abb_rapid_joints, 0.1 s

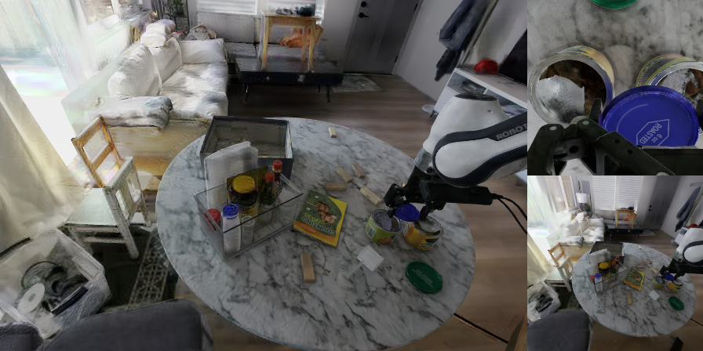R joints -16 12 -2 -134 2 145 22, 486 -156 86, -3 2 -100, 67 74 -1, 85. Camera 396 480 596, 56 -53 -63, -64 -77 7
MoveAbsJ [-15.9,12.1,-1.8,-133.7,2.3,145.2,21.9], vmax, fine, tool0;
g_MoveTo 85.3;

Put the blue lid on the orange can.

MoveAbsJ [-21.3,9.5,-3.0,-136.4,1.2,142.7,1.5], vmax, fine, tool0;
g_MoveTo 45.4;
